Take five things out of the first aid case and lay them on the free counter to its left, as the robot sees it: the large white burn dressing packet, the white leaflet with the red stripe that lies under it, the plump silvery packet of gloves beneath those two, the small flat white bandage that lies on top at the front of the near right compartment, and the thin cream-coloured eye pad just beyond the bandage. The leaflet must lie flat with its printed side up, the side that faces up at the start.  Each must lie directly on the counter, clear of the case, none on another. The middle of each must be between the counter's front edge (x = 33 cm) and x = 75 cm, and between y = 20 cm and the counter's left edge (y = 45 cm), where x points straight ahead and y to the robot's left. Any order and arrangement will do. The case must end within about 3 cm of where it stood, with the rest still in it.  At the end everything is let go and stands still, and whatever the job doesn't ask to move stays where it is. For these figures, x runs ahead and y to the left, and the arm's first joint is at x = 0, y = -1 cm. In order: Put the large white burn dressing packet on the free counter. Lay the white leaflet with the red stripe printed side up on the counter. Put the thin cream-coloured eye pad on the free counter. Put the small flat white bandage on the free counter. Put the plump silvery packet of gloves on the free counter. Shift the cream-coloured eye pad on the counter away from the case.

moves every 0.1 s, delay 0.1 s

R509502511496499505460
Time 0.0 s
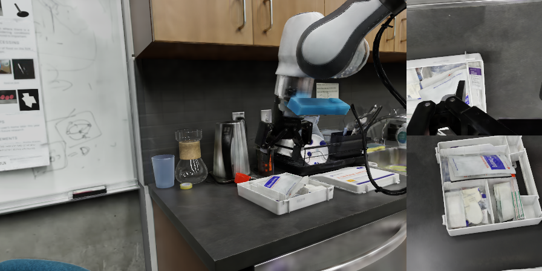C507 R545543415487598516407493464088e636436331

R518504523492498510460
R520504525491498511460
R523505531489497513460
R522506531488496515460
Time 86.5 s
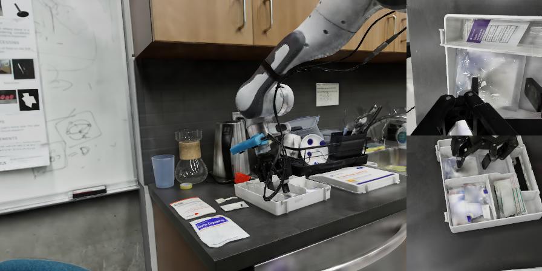C507 R553574444517594470454535582060e599451378

R503503499
R503503499
R503503499
R503502499
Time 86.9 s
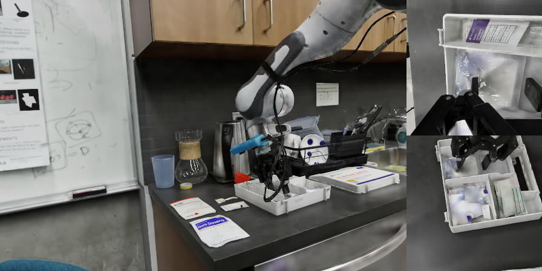C507 R553574444517594470454535582060e599451378

R502501499
R502499499
R501498499
R501497499
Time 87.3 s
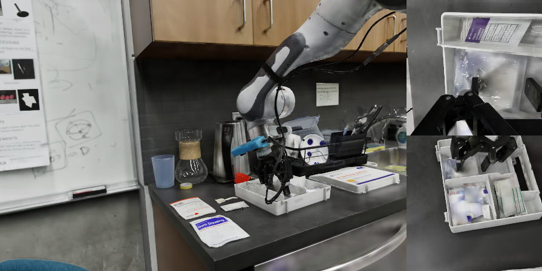C507 R553575444517594470455534582060e599451378

R501497499
R501497499
R501498499
hold
hold
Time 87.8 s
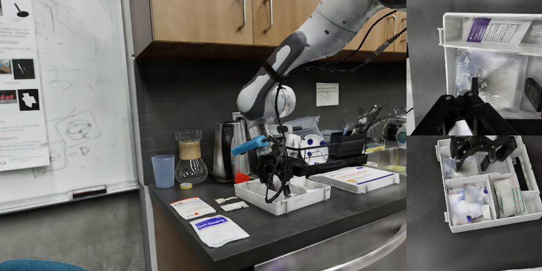C507 R553575444516594470454534582060e599450378

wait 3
R503501496
R505501492500501499500
R505501492
R503499494
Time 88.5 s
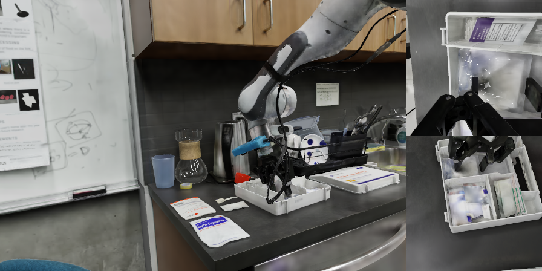C507 R554575443516594470455534583060e600450377

R501499496
R501499497
R502498495
R503497494
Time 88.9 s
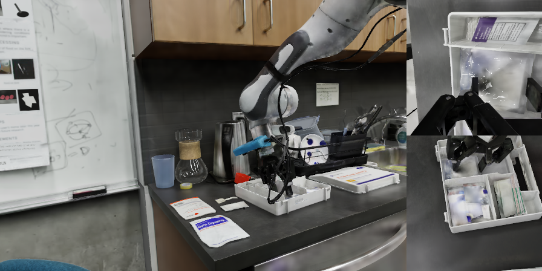C507 R555575442516594470456534583060e600449377

R503491493
R503486493
R504482493
R505480492
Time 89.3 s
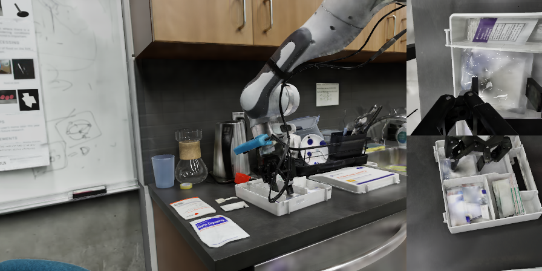C507 R555573441515594470456534583060e602448376

R506479490
R507478488
R508479487
R509480487
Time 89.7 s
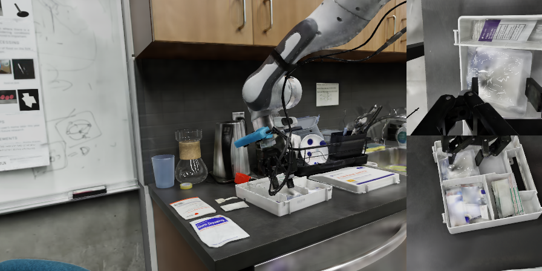C507 R555568440515595471456532584060e605446373

R510481486
R510481485
R511482484
R511483483
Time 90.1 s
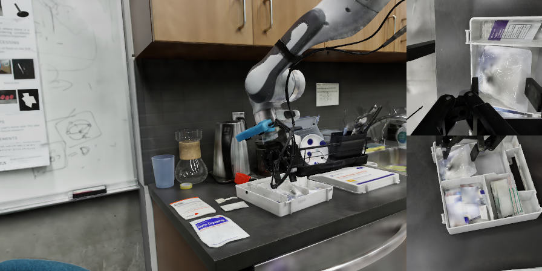C507 R556563438514595471455532584060e608444371

R509477487
R507470491
R502483499506499502528
R497498507514499506528
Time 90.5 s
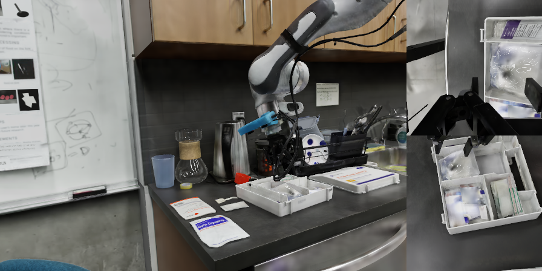C507 R558558435515594471456533583060e612441368

R494514512519499509526
R494523511522499510517
R494526510523499511509
R493525510523500512500
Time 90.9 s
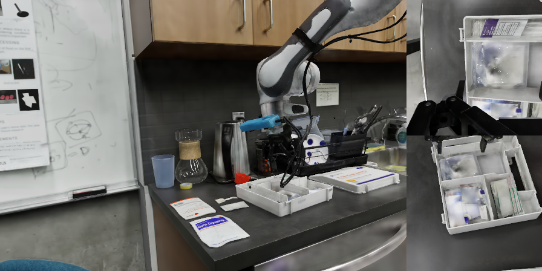C507 R555560440506599489453512588088e617439364

R493523509522500511500
R494520507519499510500
R495517506516499508500
R497515503510499505500
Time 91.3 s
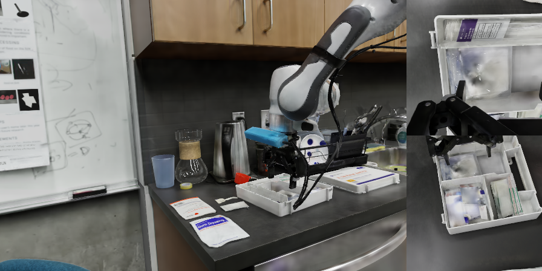C507 R553568444494599512454487588088e619438362

R498512502506499503500
R498510502
R498510503
R498512504
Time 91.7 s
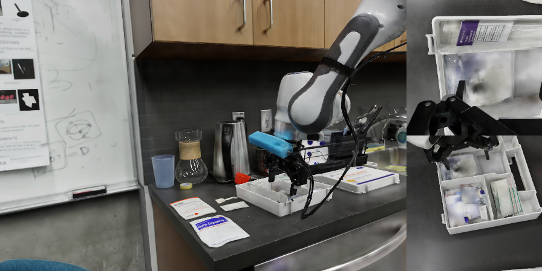C507 R553571444490598518454479586088e619438362

R497514505
R497514505
R497511505
R497508505
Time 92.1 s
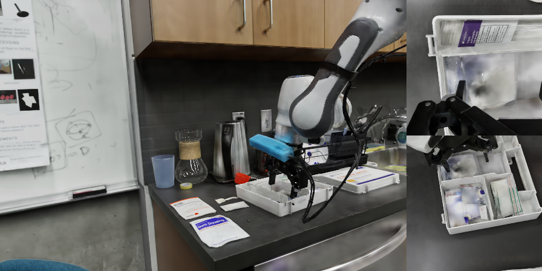C507 R553573443489598519454479586088e618438363

R497506505
R497505505
R497505505
R497505504
R497504504
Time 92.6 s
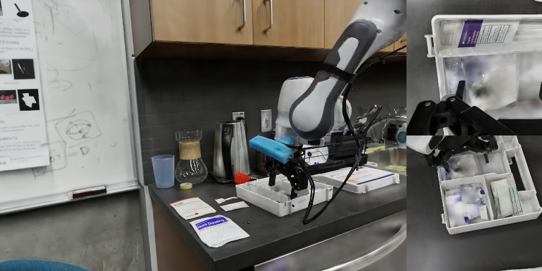C507 R553574444490598519454479586088e617439363

R497504504
R498503503
R499503502
R500503501
